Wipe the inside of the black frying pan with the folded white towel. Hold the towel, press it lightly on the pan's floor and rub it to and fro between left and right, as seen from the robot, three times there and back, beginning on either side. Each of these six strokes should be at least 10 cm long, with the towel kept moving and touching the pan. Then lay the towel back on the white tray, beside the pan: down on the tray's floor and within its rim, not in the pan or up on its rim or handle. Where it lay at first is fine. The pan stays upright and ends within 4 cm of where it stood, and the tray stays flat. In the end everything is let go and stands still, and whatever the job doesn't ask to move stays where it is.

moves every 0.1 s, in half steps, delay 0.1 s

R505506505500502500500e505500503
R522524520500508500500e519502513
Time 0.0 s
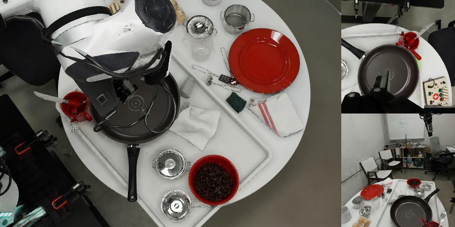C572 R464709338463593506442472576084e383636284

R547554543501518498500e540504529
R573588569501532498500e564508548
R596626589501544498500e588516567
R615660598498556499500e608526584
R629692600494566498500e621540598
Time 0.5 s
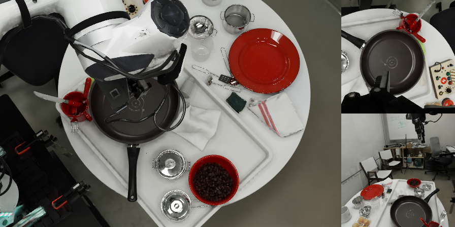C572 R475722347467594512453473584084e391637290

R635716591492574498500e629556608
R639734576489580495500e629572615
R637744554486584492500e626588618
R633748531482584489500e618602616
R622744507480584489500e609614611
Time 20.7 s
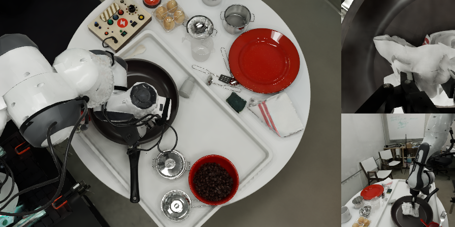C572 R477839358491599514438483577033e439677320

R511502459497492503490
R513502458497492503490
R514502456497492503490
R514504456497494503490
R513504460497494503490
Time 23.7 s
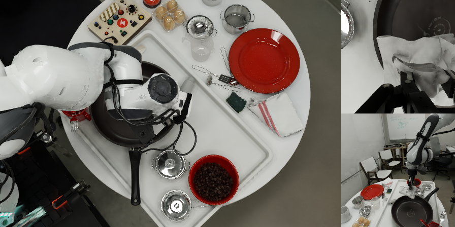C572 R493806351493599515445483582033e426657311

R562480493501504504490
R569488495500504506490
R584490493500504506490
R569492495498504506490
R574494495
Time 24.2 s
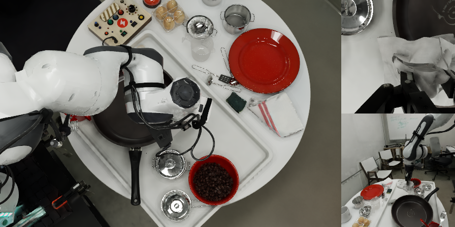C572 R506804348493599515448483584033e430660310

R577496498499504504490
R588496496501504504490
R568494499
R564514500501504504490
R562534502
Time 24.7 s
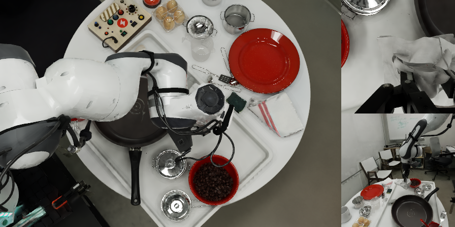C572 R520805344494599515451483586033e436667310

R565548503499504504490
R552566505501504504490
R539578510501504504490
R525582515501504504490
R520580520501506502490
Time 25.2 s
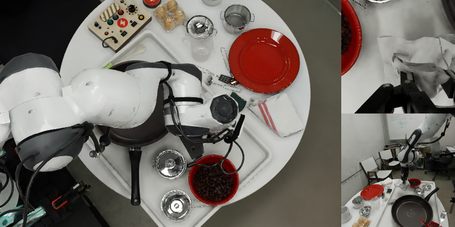C572 R528818341493599514454484587033e444678311

R519572524504506501490
R518558525504506499490
R517532529507504498490
R517520529507506498490
R517512529507506498490
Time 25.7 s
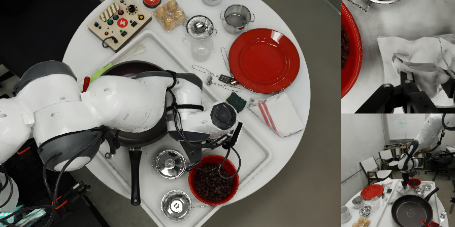C572 R528833340492599512456485588033e449689312

R515510529507506498490
R513510528507504498490
R511508528506504500490
R512506526506504500490
R512504526506504500490
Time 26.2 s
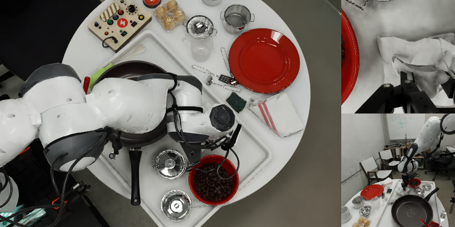C572 R529838341492599512458485589033e450694313

R512504526507504498490
R510504525507506498490
R510500523507504498490
R508498523506504500490
R508498523506502500490
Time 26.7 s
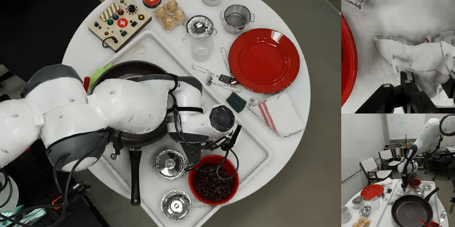C572 R529840341493599513459485590033e450695313

R508498523506502500490
R507498522506502500490
R505498520
R502498517
R499498510
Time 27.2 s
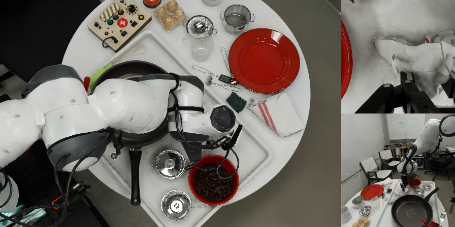C572 R530840343493599515461484591033e451696313

R498500506
hold
hold
R496498499
R496498499
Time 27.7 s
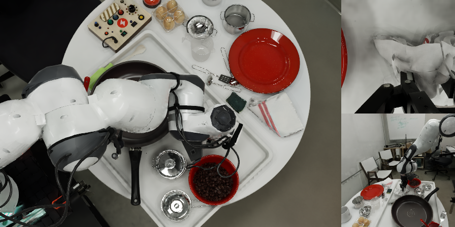C572 R531840344494599516460483590033e451697314

R496498499
R496498499
R496498499
R496498499
R496498499
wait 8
R499498498500500500528
R499498498500500500528
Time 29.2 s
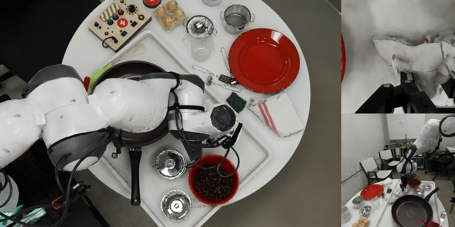C572 R530840345493598516460483590033e451697314

R499498498500500500528
R501498496500500500520
R503498495501500498511
R503500495
R501502496
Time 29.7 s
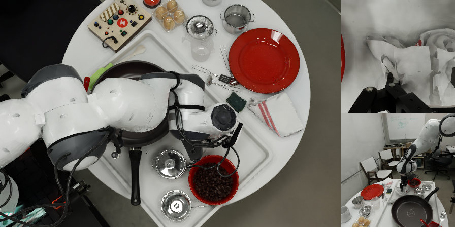C572 R530840345493598516460483590061e451696314

hold
hold
hold
hold
hold
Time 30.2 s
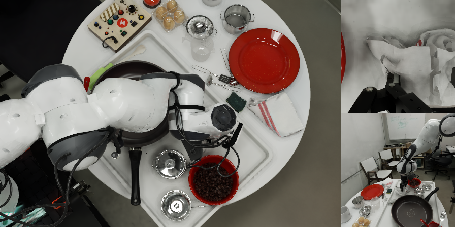C572 R530840345493598516459482590061e451696314

hold
R500480500500502500524
R500460500500502500524
R498424501500502500521
R497394503500500500511
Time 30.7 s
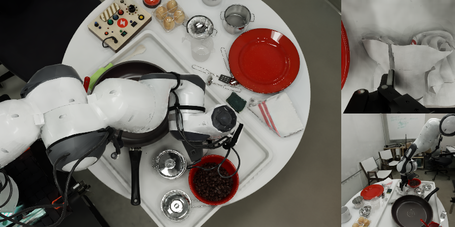C572 R531838344493598516460483590077e450694313

R497370505
R493358504
R487370503
R483386502
R483424502495500503500
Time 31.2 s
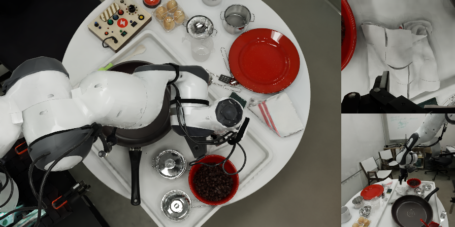C572 R532819344494598518459481589084e446682312

R484456500493500502500
R485478500493502502500
R489490501493502502500
R494490500493502502500
R499486502493502502500
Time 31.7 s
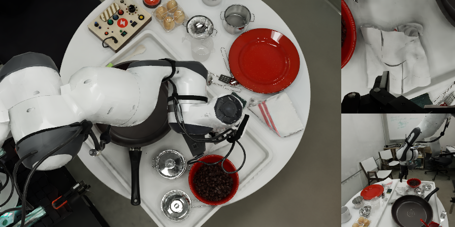C572 R530813344494598518459481589084e443677311

R501486502
R501488504
R503492503
R504496501
R504500499
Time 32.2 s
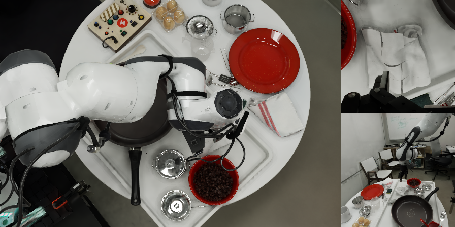C572 R530811344493599515460483590084e442676312

R504504499
R504504501
R504504501
R504504501
R502504501
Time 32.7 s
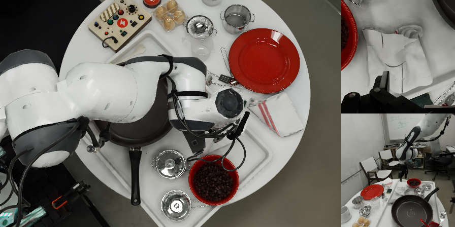C572 R530811344493599515460483590084e442676312

R502506501
R502506501
R502506501
R502504501
hold
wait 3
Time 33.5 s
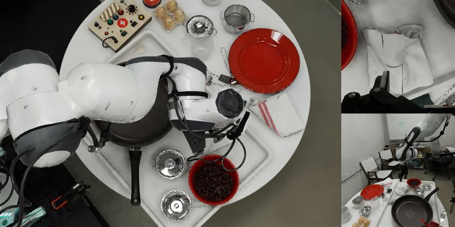C572 R530812344493599515460483590084e442676312

hold
hold
hold
hold
hold
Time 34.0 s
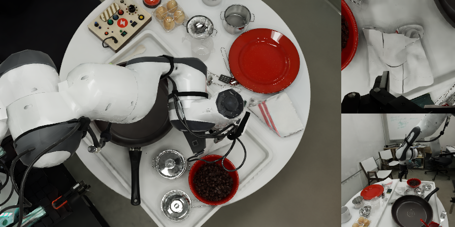C572 R530811344493599515460483590084e442676312

hold
hold
hold
hold
hold
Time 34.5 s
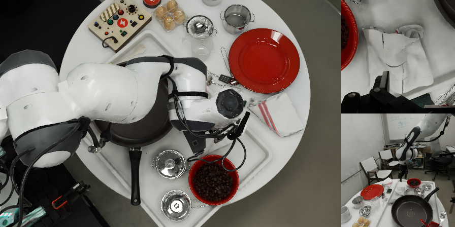C572 R530811344493599515460483590084e442676312

done
